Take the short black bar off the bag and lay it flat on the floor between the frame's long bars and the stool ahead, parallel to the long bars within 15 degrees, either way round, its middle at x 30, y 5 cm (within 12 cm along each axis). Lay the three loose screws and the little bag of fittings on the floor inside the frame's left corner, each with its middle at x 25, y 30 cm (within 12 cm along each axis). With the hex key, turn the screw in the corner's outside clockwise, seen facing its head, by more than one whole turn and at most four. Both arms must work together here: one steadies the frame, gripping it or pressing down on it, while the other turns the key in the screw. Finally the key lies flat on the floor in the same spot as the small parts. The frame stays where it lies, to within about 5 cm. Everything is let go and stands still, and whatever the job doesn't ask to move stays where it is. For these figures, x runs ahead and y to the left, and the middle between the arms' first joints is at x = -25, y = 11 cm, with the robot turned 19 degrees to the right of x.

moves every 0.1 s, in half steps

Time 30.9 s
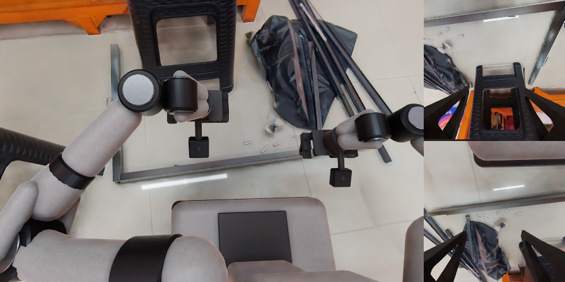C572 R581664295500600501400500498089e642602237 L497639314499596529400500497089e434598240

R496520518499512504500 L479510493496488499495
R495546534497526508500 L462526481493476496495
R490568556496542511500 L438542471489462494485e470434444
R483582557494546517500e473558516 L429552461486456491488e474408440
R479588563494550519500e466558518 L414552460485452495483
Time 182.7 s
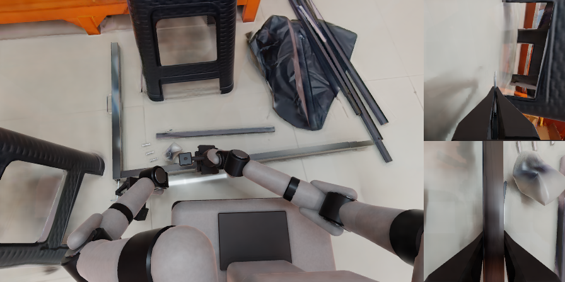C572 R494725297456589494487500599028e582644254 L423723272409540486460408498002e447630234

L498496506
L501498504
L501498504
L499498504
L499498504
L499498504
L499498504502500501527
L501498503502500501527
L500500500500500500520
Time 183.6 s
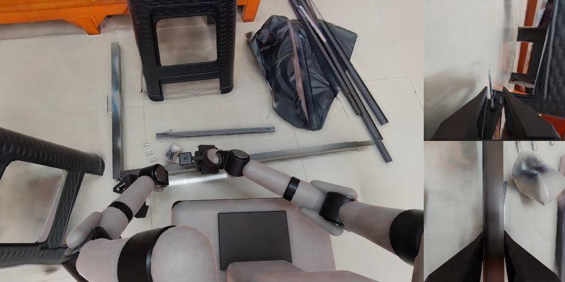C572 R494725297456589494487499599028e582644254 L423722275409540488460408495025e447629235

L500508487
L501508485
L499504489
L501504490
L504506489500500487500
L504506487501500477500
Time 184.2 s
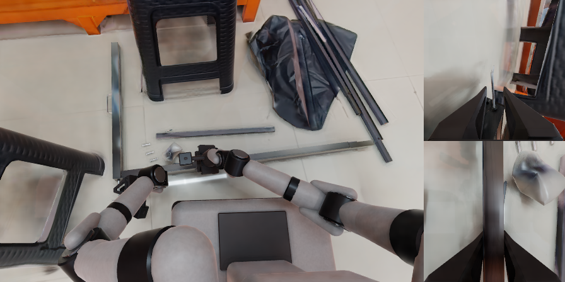C572 R494725297456589494487499599028e582644254 L424723275411543488457410495028e446628234

L501504490505498460500
L499504491505498447500
L495498496507498443500
L492494499508498444500
L494492506510498444500
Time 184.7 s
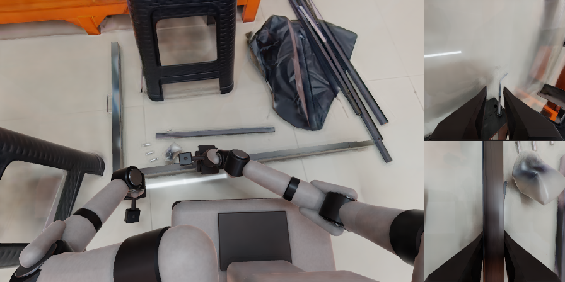C572 R494725297456589494487499599028e582644254 L426726272445583491418444489028e436614229

L495494503508500444500
L497496501507500443500
L496496499506500445500
L494500492506500445500
L499502491507500443500
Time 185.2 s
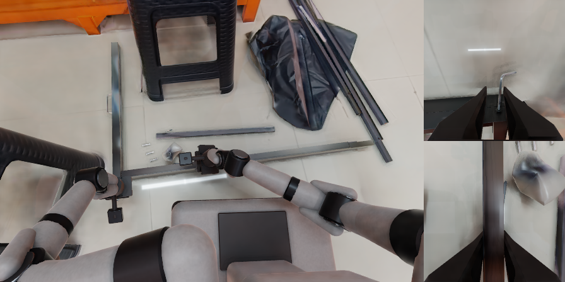C572 R494725297456589495487499599028e582644254 L427725274495600499401495487028e433608227

L499502491503498453500
L502502494503498461500
L513504498502500475500
L509504499500500494500
L503502499
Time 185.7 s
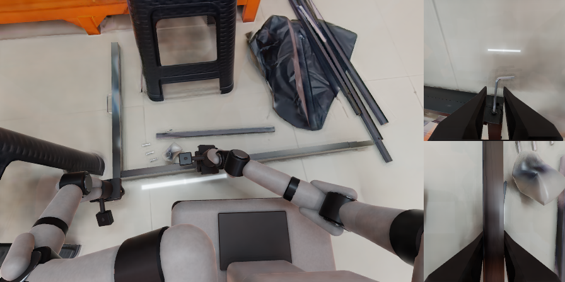C572 R494725297456589494487499599028e582644254 L426725273517599501402517486028e434611227

hold
hold
hold
L504500499
L504500499
L503500499500500500472
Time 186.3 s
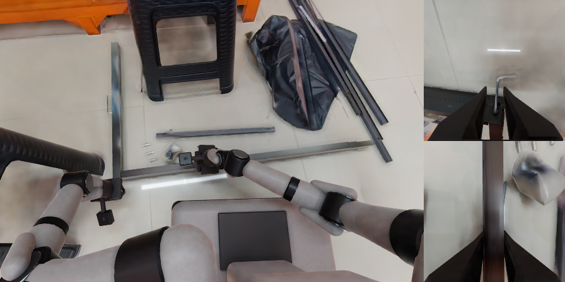C572 R494725297456589495487499599028e582644254 L427725273517599501402517487028e434611227

L500500500501500498472
L500500500501500498486
hold
hold
hold
L499500502499500508498
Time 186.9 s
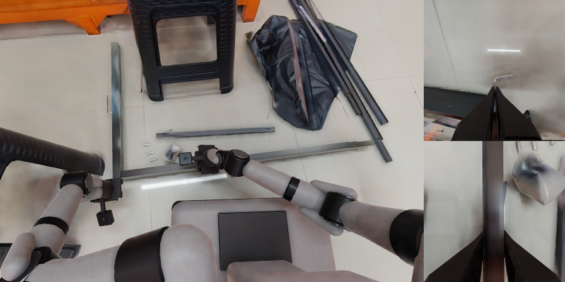C572 R494725297456589494487499599028e582644254 L427725273516599501402516486003e433611227

L498500506497500516498
L499500508496500530498
L494498504494502542498
L493498502495502547498
L492496504495500545498
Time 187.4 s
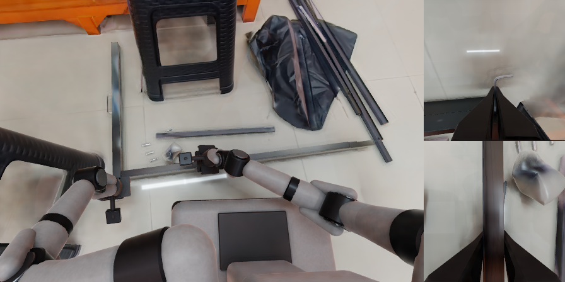C572 R494725297456589495487499599028e582644254 L426725273485599496402484487003e433608228

L492496504495500545498
L497496503494500542498
L496496505496500543498
L496496505495502545498
L496496505495502545498
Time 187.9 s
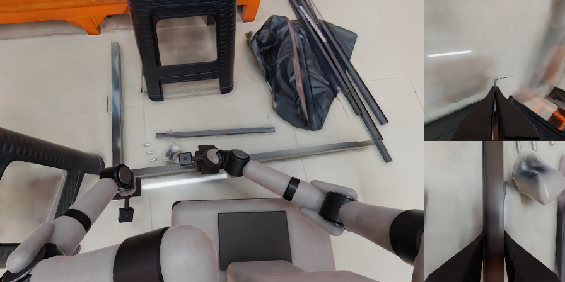C572 R494725297456589495487499599028e582644254 L425725273451587492414450490003e435611229

L496496507495500545498
L496496507496498543498
L496494505496500543498
L496494505495500545498
L496496505495500547498
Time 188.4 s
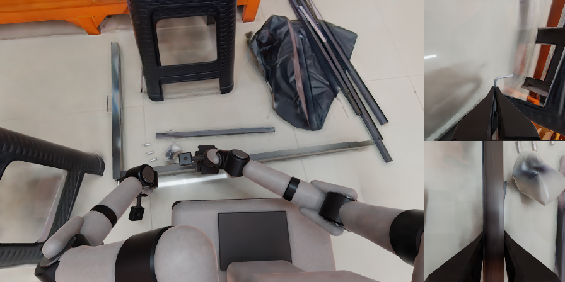C572 R494725297456589494487499599028e582644254 L424724273421561488440421494003e441622232

L497494509497502541498
L497496508499502534498
L501498509501500517498
L498498506
L500498506
